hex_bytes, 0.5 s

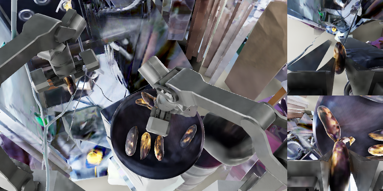R 53 735 345, -11 96 26, -29 22 -93, 25. L -222 690 402, -6 100 3, 88 4 48, 17. Camera 810, 0 89 46, 100 0 0

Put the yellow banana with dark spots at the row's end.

82B82E8A97F380E7FF765800800800800800800CF0
